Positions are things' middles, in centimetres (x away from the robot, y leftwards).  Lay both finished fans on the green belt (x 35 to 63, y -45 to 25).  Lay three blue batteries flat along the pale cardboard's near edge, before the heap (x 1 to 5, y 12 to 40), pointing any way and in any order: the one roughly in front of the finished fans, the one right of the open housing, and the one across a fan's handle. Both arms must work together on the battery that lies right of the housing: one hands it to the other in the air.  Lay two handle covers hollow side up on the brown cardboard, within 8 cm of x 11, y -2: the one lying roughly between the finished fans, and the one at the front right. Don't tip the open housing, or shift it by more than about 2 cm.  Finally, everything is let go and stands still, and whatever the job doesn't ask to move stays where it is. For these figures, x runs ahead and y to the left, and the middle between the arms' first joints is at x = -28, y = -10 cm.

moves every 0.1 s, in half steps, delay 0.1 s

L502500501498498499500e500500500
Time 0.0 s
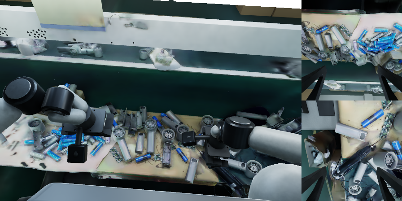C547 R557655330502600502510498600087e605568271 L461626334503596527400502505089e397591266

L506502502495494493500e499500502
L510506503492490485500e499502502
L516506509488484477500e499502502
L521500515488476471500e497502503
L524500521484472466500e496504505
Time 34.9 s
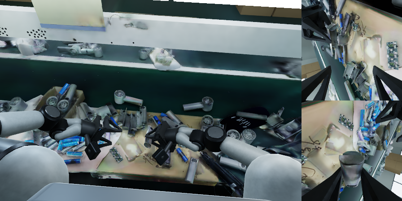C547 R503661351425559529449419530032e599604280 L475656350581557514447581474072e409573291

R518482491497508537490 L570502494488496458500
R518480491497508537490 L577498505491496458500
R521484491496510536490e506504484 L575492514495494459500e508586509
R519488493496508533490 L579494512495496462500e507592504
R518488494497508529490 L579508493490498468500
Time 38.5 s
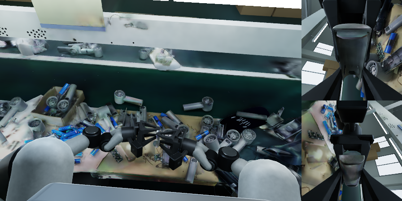C547 R510653347409513539502407537032e601615267 L514656355598509516497593464032e417618291

L498506499498498499468
L500504500499500502468
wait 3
R502500501502500501524
R500500500502500501524
R497498500500500503522
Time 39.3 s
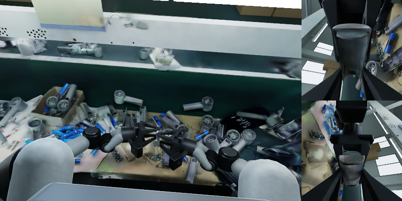C547 R510653347409513539503407537040e601615267 L514657354598510516497593463032e418619291

R500502500498500499505
hold
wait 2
R521502491500500497500 L479498498500500503490
R540500484500500494500 L455500494502500507490
R555508476498498480500 L449508496503502521490
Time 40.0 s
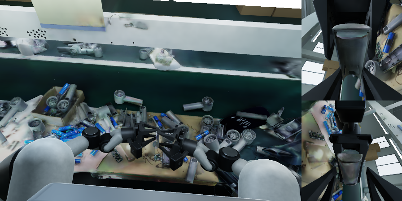C547 R512653346409514539502407537052e602613267 L512657354598511516495593463032e417618290

R554510473497498469500 L457512501505502531490e469466490
R548516475497498463500 L475512508507504538490e477466496
R541520482498498459500e523440488 L484514510509504539490
R530522483496498458500 L489520507508504541490
R527520486498498459500 L492516509509504539490
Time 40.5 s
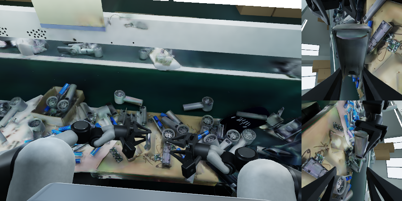C547 R522657340415538536477411539052e608599263 L505661354592537515469590468032e411610289

R530524486497496461500 L491518511509504542490
R529520488497496461500 L489520509509504542490
R527518489498498459500 L492516509509506542490
R526516485498498459500 L491516511509506542490
R526518485498496459500 L494514510511504540490
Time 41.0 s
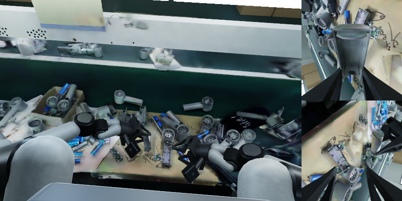C547 R529663336432566532447426541052e610589262 L503667356574566515438574475032e410604292

R527518486498496459500 L494514510511504540490
R526518488497498461500e496466507 L496514507509506539490
R526516488498498462500e495468509 L497512510509506539490
R530508499502496460500 L497512513511504540490
R532506506504498459500 L498512512511504540490
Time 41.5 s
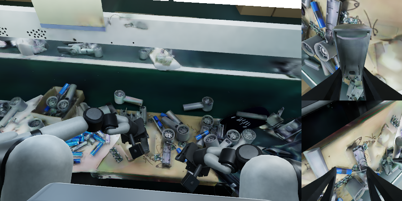C547 R535669331458587527424450541052e610583263 L500672357546587517415549482032e412602296

R520514486498496462500 L498512512509506539490
R520516486497498463500 L498512512509506539490
R522514490498498462500 L498514514510504537490
R520514488498498462500e490500521 L496522515511504540490
R512510492499498473500e489492522 L497526510507504529490
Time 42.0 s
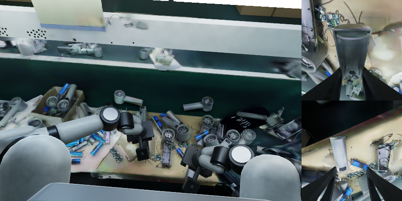C547 R542673328490596524410481539052e610584264 L499677358515596522402518488032e418603301

R515500507503498481500 L502522510506502515490
R517494520504500485500 L498520509505500510490
R510504501501500490500 L496522505502500510490
R507506498499500492500 L497518503501500508490
R507506498499500492500e492486512 L502514501
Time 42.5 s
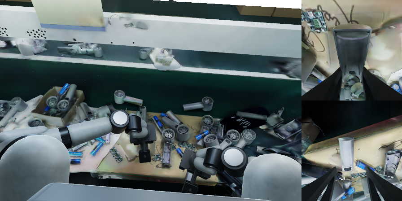C547 R544674327502597524407493537052e608583267 L499682360503597526401506490032e423606304

R506504500501500493500e493484515 L499512502502500504490
R508496509502500494500 L497514500502500507490
R507492516505502494500 L499514502502500507490
R507502504502502494500 L500512503
R506502502 L497506503
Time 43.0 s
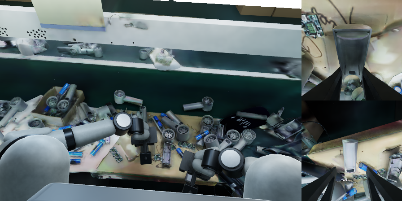C547 R545675326507597524407498537052e607582269 L499685360500596526400502491032e424608304

Re496490507 L497504500
Re496490507
R504496508
R501496508
hold
